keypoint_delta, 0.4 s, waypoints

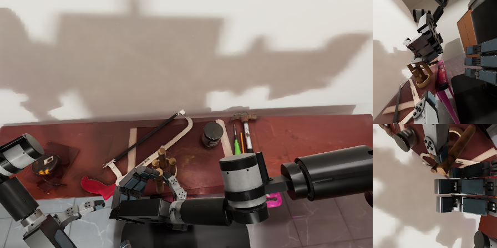R -50 580 162, 12 15 98, 99 4 -13, 0, tips -113 -72 125, -103 -102 118, -53 -84 100, -32 -103 93. L -187 646 45, 72 14 67, 69 -15 -71, 109, tips -110 45 143, -155 168 134, -129 188 131, -104 208 123. Base. Camera 734, 5 87 49, 100 -6 0

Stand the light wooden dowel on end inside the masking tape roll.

R495501520503464502503462502t499500500i500499500m500501499r500500500 L500500500497500504504499497t501500500i499501500m499501500r500500500 B500500501
